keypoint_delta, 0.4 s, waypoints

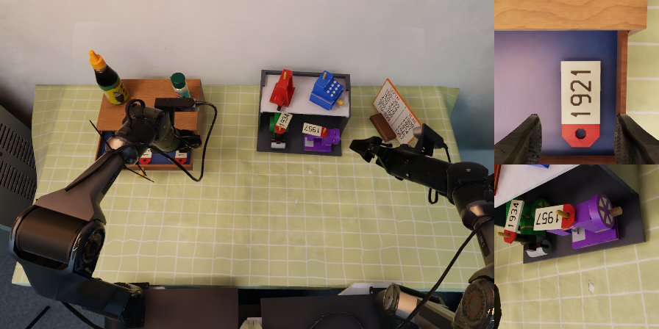R 275 691 334, -46 67 58, 78 62 -10, 95. L -186 731 375, 0 97 26, 100 0 -1, 41. Camera 861, -1 91 40, 100 1 0

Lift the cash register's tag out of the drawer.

R500500500497498500504503499 L501551507504501498495501498
